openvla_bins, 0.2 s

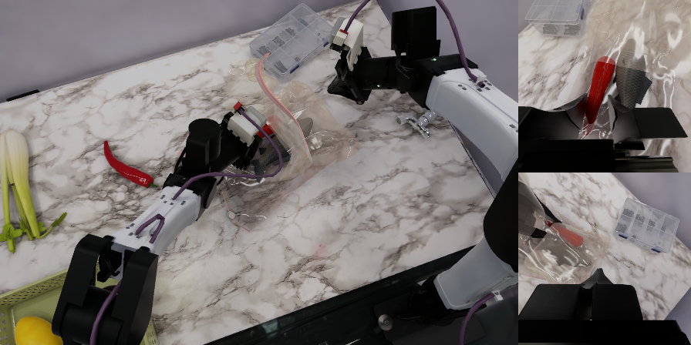R 157 -182 705, -72 -16 68, 43 -87 25, 0. L -22 -81 785, 58 -53 62, 75 65 -14, 44. Camera 743, -1 -33 -95

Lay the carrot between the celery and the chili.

128 128 128 128 128 128 0 128 128 128 128 128 128 127
